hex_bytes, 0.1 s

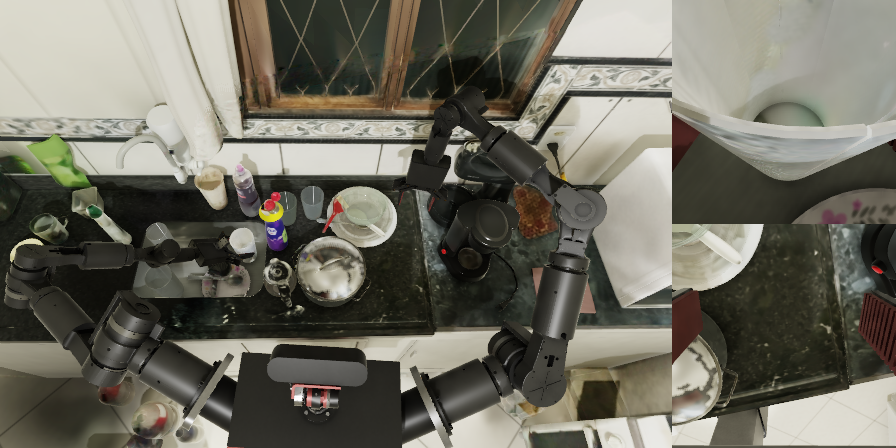R 255 988 610, 0 100 -1, 97 0 -23, 84. L -306 1354 645, 60 67 44, 59 0 -80, 76. Camera 1432, 2 88 48, 100 -2 0

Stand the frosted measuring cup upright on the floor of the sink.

8008008008008008000097F47FA7FC7FD7FC81620D
